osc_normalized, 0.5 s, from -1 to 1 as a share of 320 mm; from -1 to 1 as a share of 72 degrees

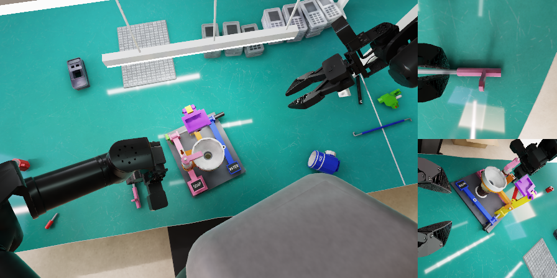R 414 -245 222, -8 73 -68, 89 -25 -37, 46. L 304 293 17, -6 50 -87, -9 86 50, 7. Camera 168 51 861, 27 -6 -96, -21 -98 0

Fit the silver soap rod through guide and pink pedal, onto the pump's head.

[0.000, 0.000, 0.000, 0.000, 0.000, 0.000, 0.01, 0.001, -0.001, 0.057, 0.000, 0.000, 0.000, 1.00]
